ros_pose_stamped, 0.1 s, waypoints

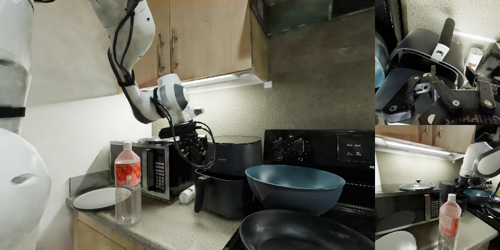R 613 54 178, 38 -14 -92, -6 98 -17, 59. Camera -39 -291 316, 86 51 0, 51 -86 -1
pose: {position: {x: 0.6133, y: 0.0545, z: 0.1780}, orientation: {x: -0.049, y: 0.977, z: -0.080, w: 0.189}}
gripper: {position: 0.0588}

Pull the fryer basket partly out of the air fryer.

pose: {position: {x: 0.5936, y: 0.0430, z: 0.1605}, orientation: {x: 0.054, y: 0.982, z: -0.051, w: 0.172}}
gripper: {position: 0.0594}
